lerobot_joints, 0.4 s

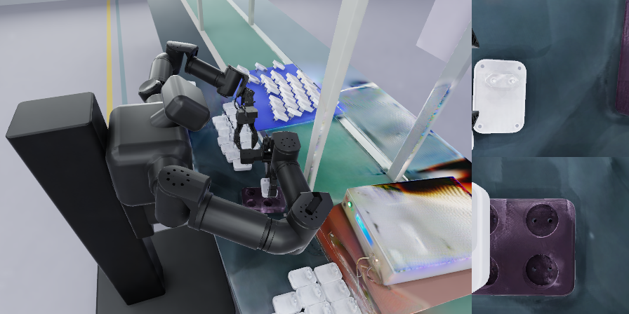R joints -79 -34 89 -114 10 7 89, 355 -8 110, 0 2 -100, 24 97 2, 82. L joints 65 99 51 -118 25 21 -63, 346 274 88, -7 -35 -94, -99 14 2, 54. Camera 22 -679 1002, 20 69 -70, 96 -28 0
{"right_j1.pos": -79.4, "right_j2.pos": -33.7, "right_j3.pos": 89.5, "right_j4.pos": -114.0, "right_j5.pos": 10.2, "right_j6.pos": 6.6, "right_j7.pos": 88.9, "right_grip.pos": 76, "left_j1.pos": 65.2, "left_j2.pos": 99.4, "left_j3.pos": 51.4, "left_j4.pos": -118.2, "left_j5.pos": 25.3, "left_j6.pos": 20.8, "left_j7.pos": -63.0, "left_grip.pos": 50}

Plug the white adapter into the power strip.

{"right_j1.pos": -81.6, "right_j2.pos": -33.0, "right_j3.pos": 92.1, "right_j4.pos": -113.6, "right_j5.pos": 9.0, "right_j6.pos": 7.3, "right_j7.pos": 87.8, "right_grip.pos": 65, "left_j1.pos": 65.3, "left_j2.pos": 98.5, "left_j3.pos": 51.0, "left_j4.pos": -118.5, "left_j5.pos": 23.7, "left_j6.pos": 19.3, "left_j7.pos": -62.8, "left_grip.pos": 51}
